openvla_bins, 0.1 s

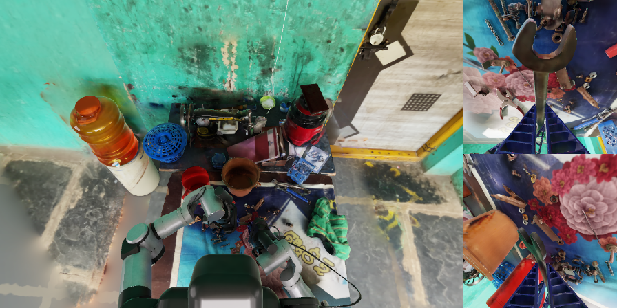R 80 309 1204, -18 -12 98, -24 97 8, 12. L 28 304 1209, 33 48 81, 2 -87 50, 13. Camera 1310, -1 -50 -87

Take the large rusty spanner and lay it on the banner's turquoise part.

128 128 128 128 128 128 0 128 128 128 128 128 128 0
